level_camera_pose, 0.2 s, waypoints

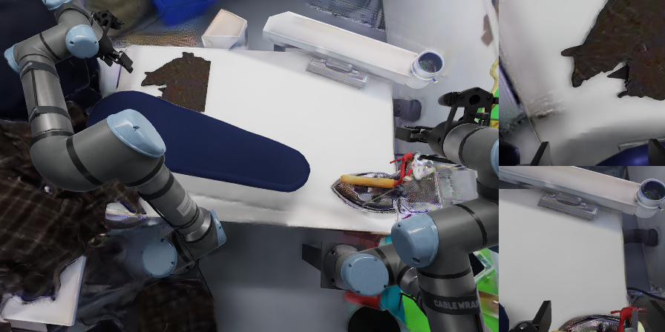R 389 658 240, 5 88 48, 100 -1 -7, 88. L -506 899 587, 8 100 -5, 92 -9 -39, 88. Camera 1093, -4 97 23, 100 4 0
R597664310505588548600499493088 L374725397508600495592491461088

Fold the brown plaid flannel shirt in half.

done
